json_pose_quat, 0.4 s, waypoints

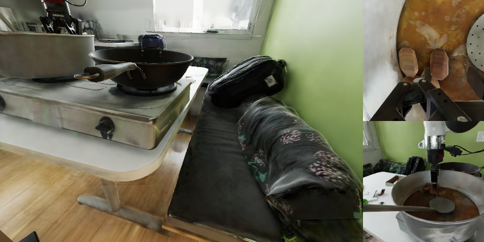R 529 313 233, -1 -1 -100, -65 76 -1, 56. Camera 259 -478 287, 71 50 -50, 60 -80 5
{"arm": {"position": [0.529, 0.313, 0.233], "rotation": [0.005, 0.345, -0.939, 0.005], "gripper": 0.056}}

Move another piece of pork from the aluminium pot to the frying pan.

{"arm": {"position": [0.531, 0.316, 0.183], "rotation": [0.004, 0.344, -0.939, 0.004]}}
